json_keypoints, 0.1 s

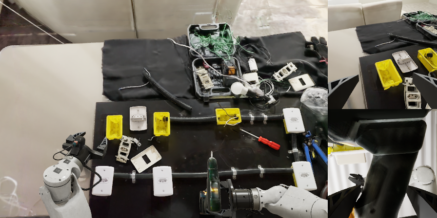R 237 -129 111, 4 99 -10, -99 5 9, 66. L 470 291 198, 79 -27 -55, -31 -95 1, 90. Camera 67 57 1244, 44 -3 -90, -5 -100 1
{"right": {"points": [232.0, -248.0, 122.8, 279.3, -130.7, 107.5, 194.1, -126.6, 115.1]}, "left": {"points": [374.7, 323.2, 264.1, 452.6, 239.1, 198.7, 486.8, 343.5, 197.4]}}

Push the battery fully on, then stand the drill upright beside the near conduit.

{"right": {"points": [232.6, -249.7, 121.1, 292.7, -133.6, 103.7, 183.7, -127.4, 113.6]}}
